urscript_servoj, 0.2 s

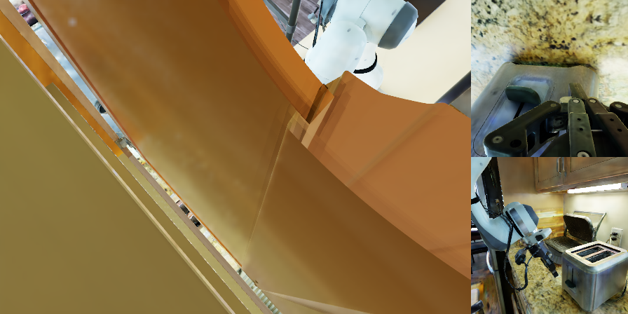R joints 17 0 -9 -151 -75 157 85, 464 44 350, 39 -33 -86, 19 94 -28, 1. Camera 705 218 1484, -25 -25 -93, -72 70 0
servoj([0.3054, 0.0001, -0.1553, -2.6383, -1.3032, 2.7322, 1.4791])
rq_move(253)

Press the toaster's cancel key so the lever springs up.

servoj([0.3861, 0.0438, -0.0796, -2.5853, -1.1802, 2.5758, 1.5447])
rq_move(255)
